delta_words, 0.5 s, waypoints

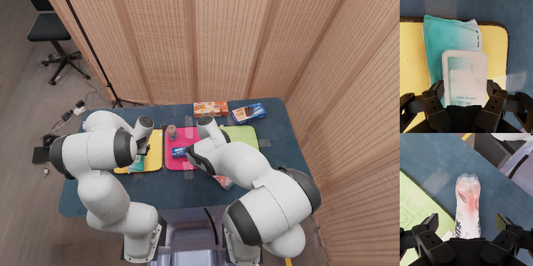R 100 1033 409, 24 95 -22, -70 1 -72, 85. L -372 1123 526, -39 92 -4, -92 -39 -6, 64. Camera 1183, 0 86 50, 100 0 0

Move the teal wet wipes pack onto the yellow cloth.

R left 6 down 7 away 7 tipaway 1 cw 1 tipleft 1 L left 6 up 3 away 16 tipaway 1 tipleft 2 close 40
